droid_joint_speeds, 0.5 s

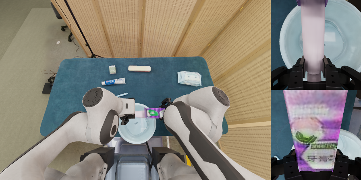R joints 3 -37 0 -170 28 132 29, 299 -170 195, 1 35 -94, -100 0 -1, 50. L joints -18 -26 -18 -164 -36 142 38, 295 19 187, 0 -28 -96, -100 -1 0, 25. Camera 189 -21 803, 39 0 -92, 0 -100 0

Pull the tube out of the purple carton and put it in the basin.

[-0.12, 0.01, -0.12, 0.02, -0.12, -0.06, -0.13, 0.88, -0.15, 0.17, -0.12, -0.22, -0.20, 0.38, 0.02, 1.00]
